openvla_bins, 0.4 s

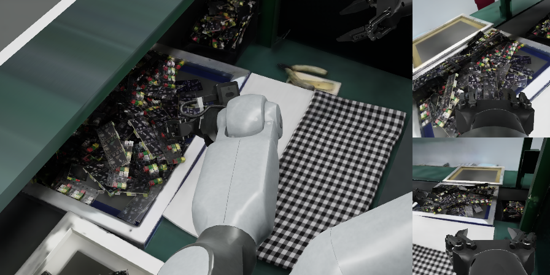R 279 -232 1064, -81 22 55, 23 -75 63, 89. L -60 -29 1057, -48 -6 88, 86 -22 45, 58. Camera 889, 0 -64 -77

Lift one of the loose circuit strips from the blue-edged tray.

128 128 128 128 128 128 255 127 130 131 128 128 128 164
